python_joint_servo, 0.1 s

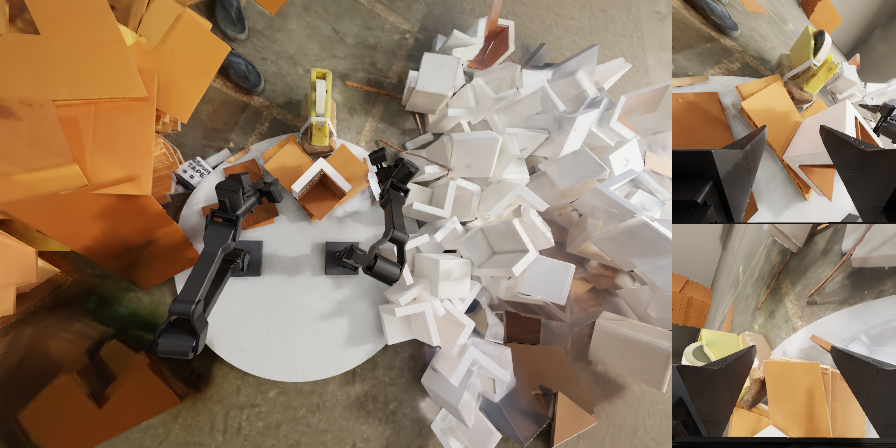R joints -26 88 43 5 -23 41, 388 -312 148, 80 4 -59, -48 -55 -69, 86. L joints -11 50 21 -3 18 -31, 272 92 174, 73 -46 -51, -10 -81 58, 61. Camera 71 -11 867, 9 -19 -98, 1 -98 19
right.servo_j([-0.445, 1.529, 0.743, 0.088, -0.400, 0.707])
right.gripper.move(0.086)
left.servo_j([-0.194, 0.864, 0.361, -0.060, 0.311, -0.547])
left.gripper.move(0.061)

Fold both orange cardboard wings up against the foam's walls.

right.servo_j([-0.428, 1.570, 0.818, -0.072, -0.422, 0.567])
left.servo_j([-0.109, 1.100, 0.451, -0.014, 0.366, -0.728])
left.gripper.move(0.069)
